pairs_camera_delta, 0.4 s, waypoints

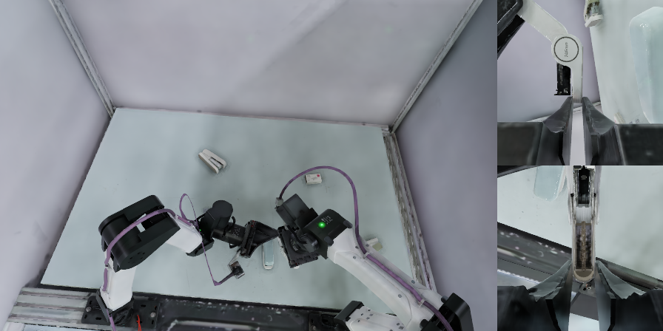R 123 253 802, -15 39 91, 95 -21 24, 22. L 77 202 871, 94 33 4, -17 36 92, 8. Camera 938, 2 -54 -84

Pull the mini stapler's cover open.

R: position x=-2 y=-4 z=+1 rotation rx=+0.9 ry=-0.6 rz=+0.2 grip=+16 | L: position x=-1 y=+2 z=+2 rotation rx=-0.4 ry=-0.6 rz=+0.3 grip=-8
